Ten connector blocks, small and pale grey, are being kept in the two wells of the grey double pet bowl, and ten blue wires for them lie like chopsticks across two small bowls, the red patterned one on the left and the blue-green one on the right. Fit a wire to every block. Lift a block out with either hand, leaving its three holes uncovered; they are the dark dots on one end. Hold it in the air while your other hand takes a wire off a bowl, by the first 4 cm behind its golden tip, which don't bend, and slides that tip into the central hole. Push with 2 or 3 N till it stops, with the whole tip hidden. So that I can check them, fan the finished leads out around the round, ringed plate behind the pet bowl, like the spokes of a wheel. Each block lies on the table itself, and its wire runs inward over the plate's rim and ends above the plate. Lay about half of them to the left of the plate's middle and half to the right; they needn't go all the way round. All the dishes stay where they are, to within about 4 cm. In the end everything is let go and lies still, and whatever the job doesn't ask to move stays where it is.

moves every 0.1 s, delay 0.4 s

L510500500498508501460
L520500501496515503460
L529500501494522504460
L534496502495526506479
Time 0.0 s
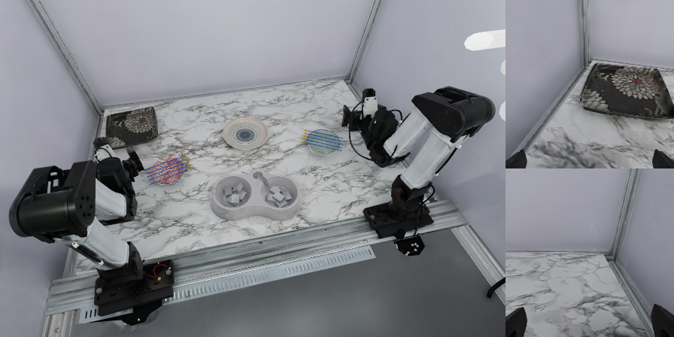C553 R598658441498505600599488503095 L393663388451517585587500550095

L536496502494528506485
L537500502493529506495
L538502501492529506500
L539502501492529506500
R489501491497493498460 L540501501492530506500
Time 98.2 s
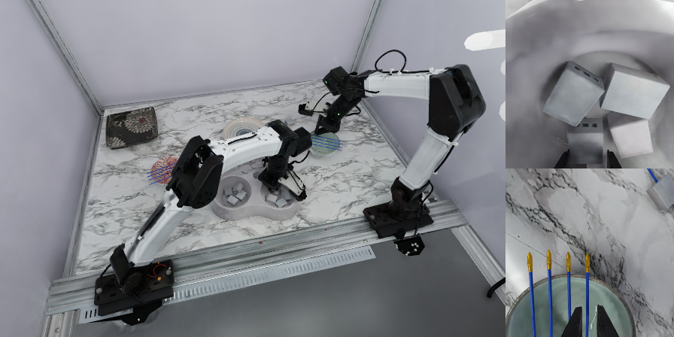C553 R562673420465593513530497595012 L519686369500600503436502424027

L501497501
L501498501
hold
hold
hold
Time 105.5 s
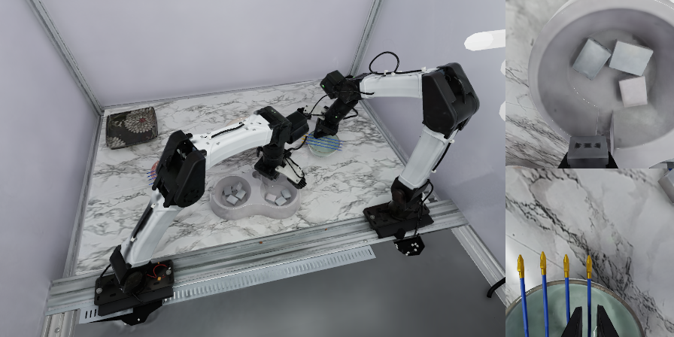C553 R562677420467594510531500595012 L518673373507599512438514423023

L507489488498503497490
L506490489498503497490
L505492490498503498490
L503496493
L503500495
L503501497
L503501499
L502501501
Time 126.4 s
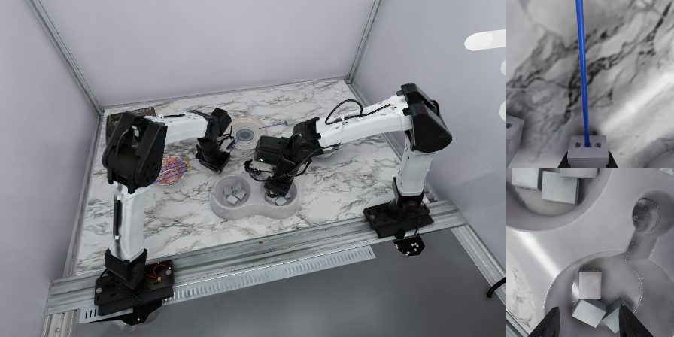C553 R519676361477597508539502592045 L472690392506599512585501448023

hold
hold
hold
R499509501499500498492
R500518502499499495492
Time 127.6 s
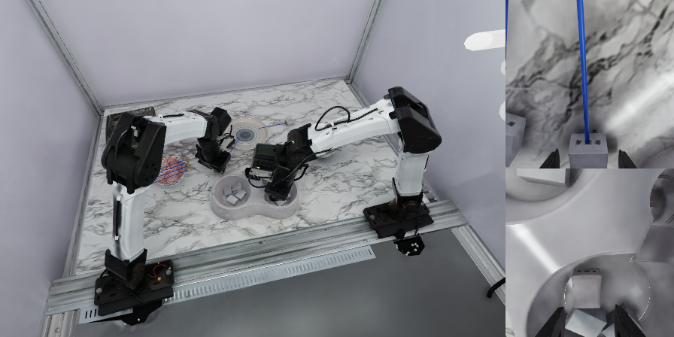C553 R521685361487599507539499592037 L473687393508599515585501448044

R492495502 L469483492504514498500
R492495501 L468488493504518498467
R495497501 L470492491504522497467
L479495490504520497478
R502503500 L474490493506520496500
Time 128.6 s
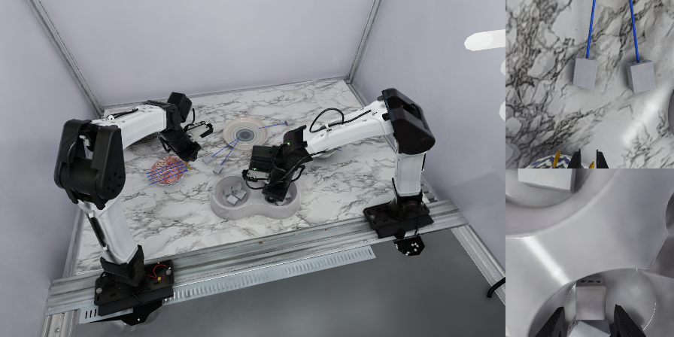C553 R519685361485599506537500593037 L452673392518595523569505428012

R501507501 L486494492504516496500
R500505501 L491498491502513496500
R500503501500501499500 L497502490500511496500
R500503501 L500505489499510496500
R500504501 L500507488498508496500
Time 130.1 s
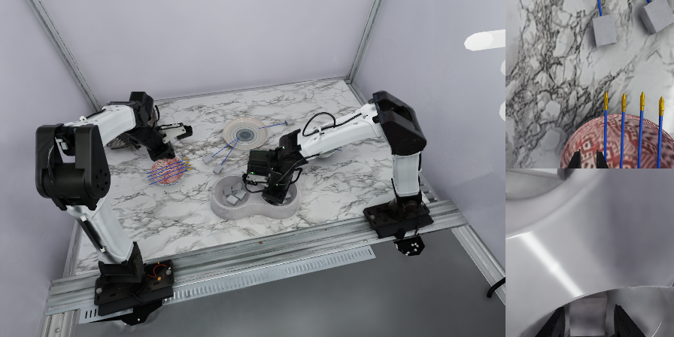C553 R520689361490599506538498593037 L437671394528592526546510412012

L503507493497501498500
L502502497
L501500498
hold
hold
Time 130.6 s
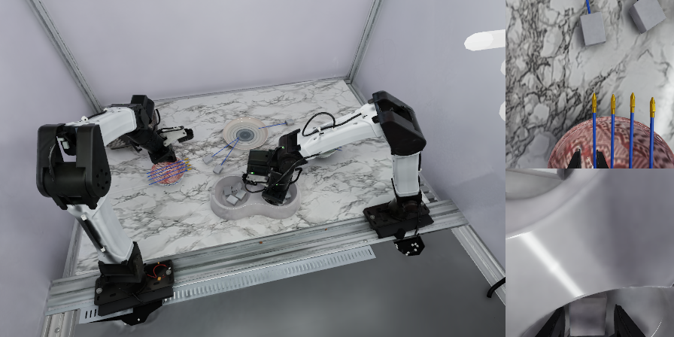C553 R520689361490599506538498593037 L438674391531593522545506411012

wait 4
L500503500499500501500
L500507500498500500500
L500511501497500500500
L500514501496500501500
L500512501496500501500
L500506502
L500501503
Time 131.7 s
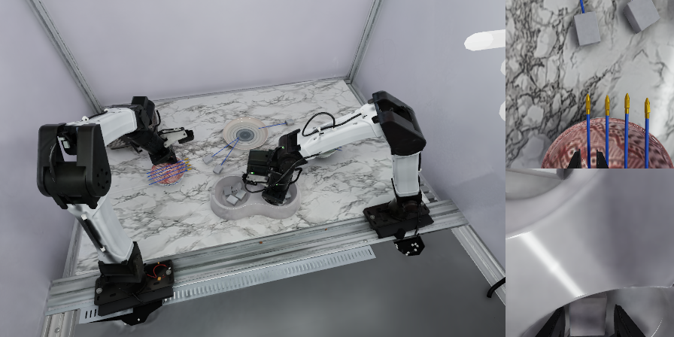C553 R520689361490599506538498593037 L438675391532593520545504411012

L500499504
L500499504
L500499504
R499500500500500501472 L500499504501500501488
R499500500500500501472 L500498504501500500488
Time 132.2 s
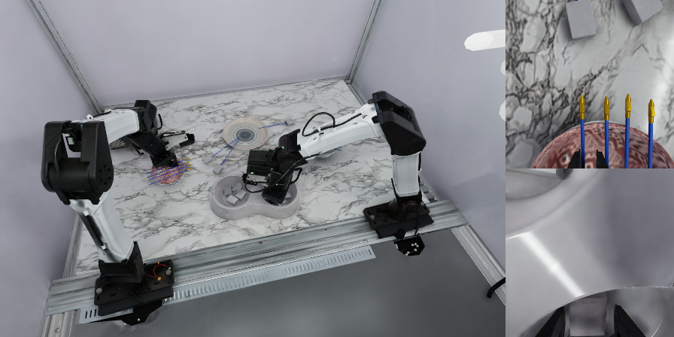C553 R520689361490599506538498592037 L438678390532593516545500411012

R501500500500499500482 L499497505
R502499499500499500487 L499497505
R502499499500499500487 L500498503
R502499499500499500487
R502499499
R502499499
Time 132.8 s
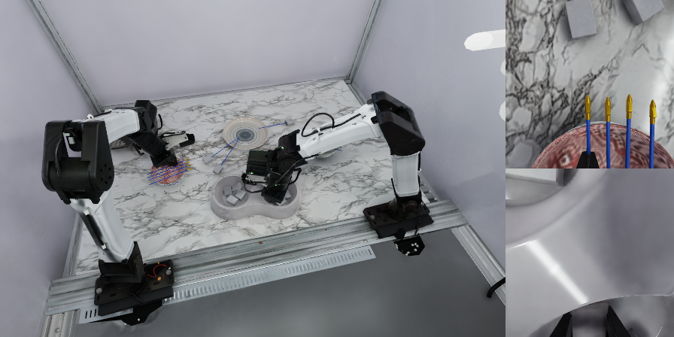C553 R519689361489599506538498592023 L438678390532593516545500411001

R502489499500499503490 L502489501505503501500
R501478499501499506490 L505478501509506501500
R501464498501499510490 L513475503514512501500
R501450497501499513490 L519473506518516501500
R503457498501499511490 L518479505515514501500
R505467500500500507490 L523488505515516500500
R508480501500500503490 L524494505515517500500
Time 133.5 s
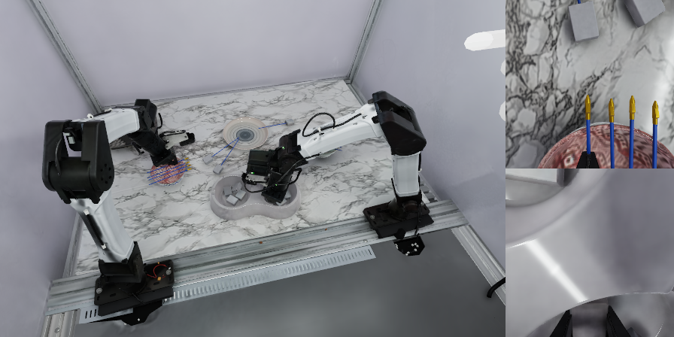C553 R519687361486599507538499592023 L438677391532593518542503409001

R508487508496501500490 L529495506517519500500
R505486513493502500490 L534491508520521499500
R503485521490503500490 L535488511521522499500
R499483525488503500490 L535487512522522498500
R496485524487502500490 L534488512522522498500
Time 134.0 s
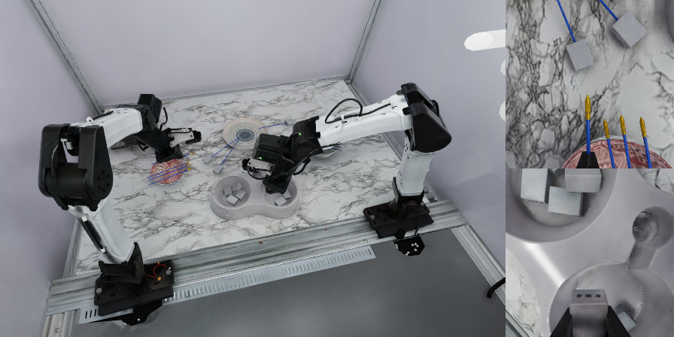C553 R516675361473596507538504592023 L445673393534590525524518405001

R497493521487501499490 L535489511522522498500
R500501518486500497490 L535488510522522498500
R502502517485500496490 L536487511522523498500
R500499518485500497490 L536488511522523498500
R498497518485501498490 L536490510522523498500
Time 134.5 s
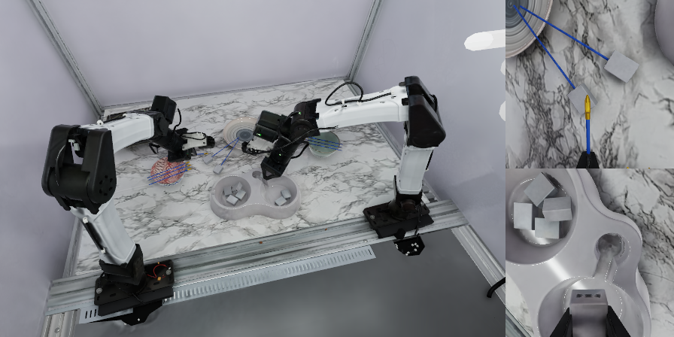C553 R513669373468595499545516588023 L456673396541585533500536407001

R499497517485500498490 L539493510520522498500
R499498515484500497490 L543496510518522498500
R498499510486500497490 L544498508513519497500
R499499504488499497490 L542498506509516497500
R501499498490498497490 L538491508508512496500
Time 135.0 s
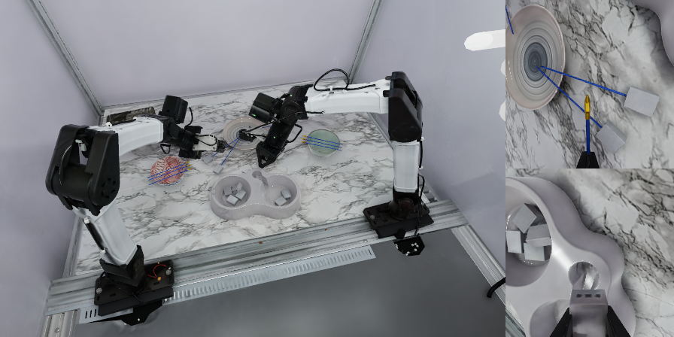C553 R511669383468594488549528583023 L468670400550577539478555420001

R501498495491498498490 L533486509508509495500
R502498496493499498490 L527487508507507495500
R502499497494499498490 L522490504505506496500
R502500498495499498490 L519492501504505497500
R502500498496499498490 L517492500504505497500
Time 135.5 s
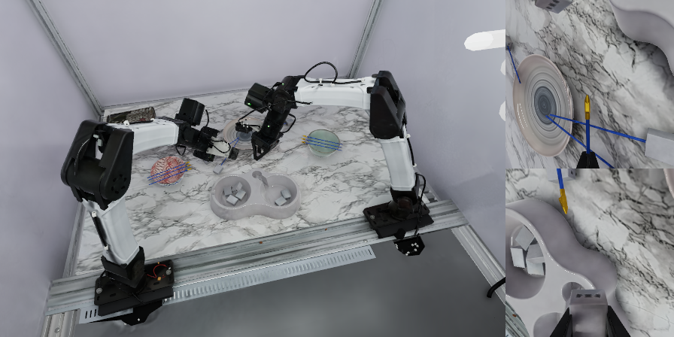C553 R507669388467592479550536579023 L481672401557574535464561429001

R502500499496499498490 L517492499504505497500
R502500499496499498490 L516493499504504496500
R502499500497499499490 L515493499503504496500
R503500499497499498490 L514493500503504496500
R505500498496499498490 L511493501503503497500
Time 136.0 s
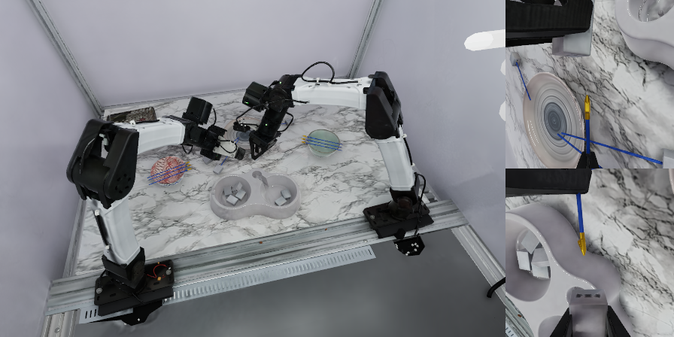C553 R506669389466592478550537578023 L486671400559574534461562432001

R504500497496499498490 L509493502503503497500
R505500497496499498490 L508493503503502497500
R505500497497499498490 L508493503503502497500
R505500497497499498490 L508493503503502497500
R504500498 L508493503503502497500
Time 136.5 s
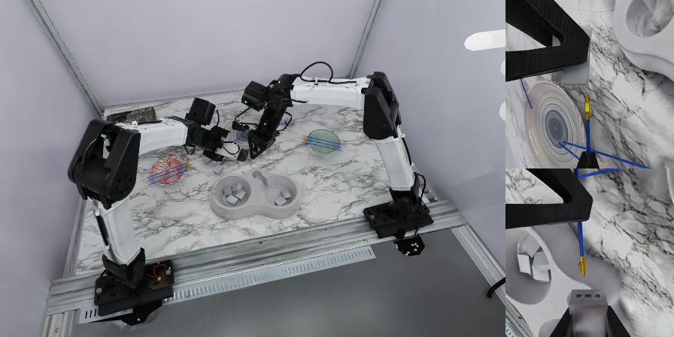C553 R505669390466591478550537578023 L487671399559574533460562433001

R502500498 L506494503503502497500
L504496502502501498500
L501499501
hold
hold
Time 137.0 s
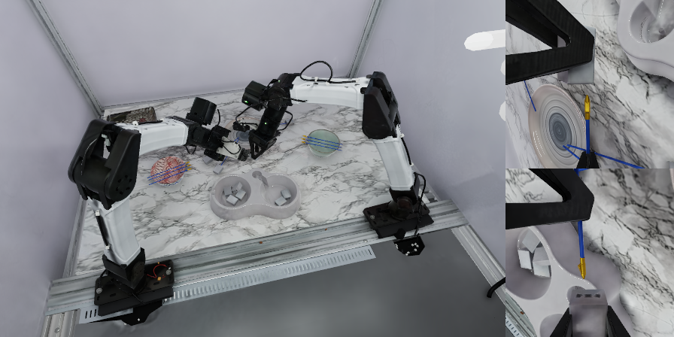C553 R506668389468591475550539577023 L489670399561572533460564434001

L499502499
L499502499
L499502499
L499502499
L499502499
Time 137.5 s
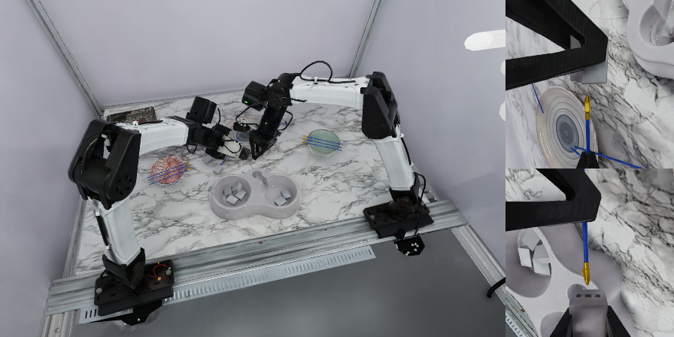C553 R506668389468591475550539577023 L490669400563570534461566436001

L499502499
L499502499
L499502499
L499502499
L499502499
L499502499
L499502499
L499501499
L499501499
L501501498
L504500498500501500500
L504499498
L503500499
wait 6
L503498499
L505499497500501500500
L505499497
L503499498
L502498499
L502498499
L502498499
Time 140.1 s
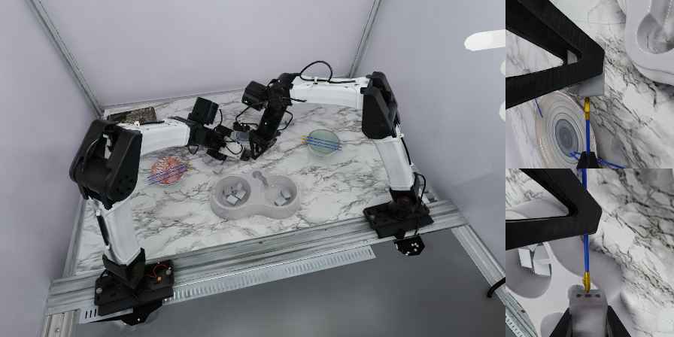C553 R506668389468591475550539577023 L491669399563571533460565436001

L502498499
L501498500
L501498500
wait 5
L497500501
L498500501
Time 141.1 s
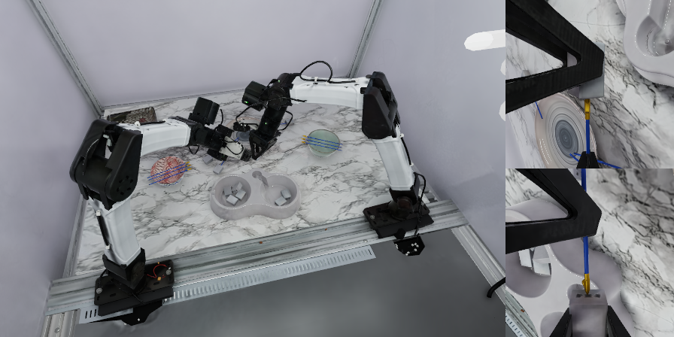C553 R506668389468591475550539577023 L492669398563571532459565436001

L501501499500500500500
L504501497500501500500
L506501496500502500500
L508501495
L510501494500503500500
L512501493500503500500
L510501495
L507501496
L504501498
L503501499
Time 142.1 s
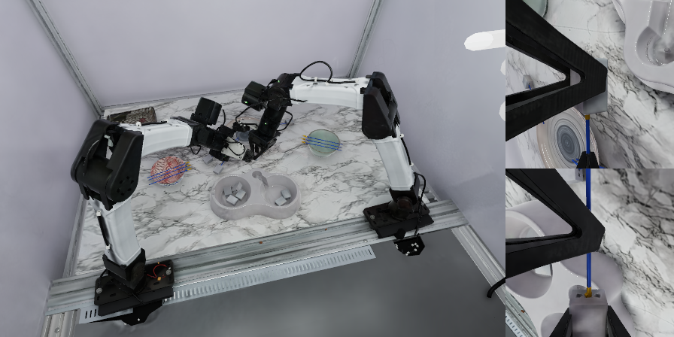C553 R506668389468591475549539578023 L494669397563571531458566437001

L503501499
L503501499
L503501499
L503501499
L503501499
L502500499
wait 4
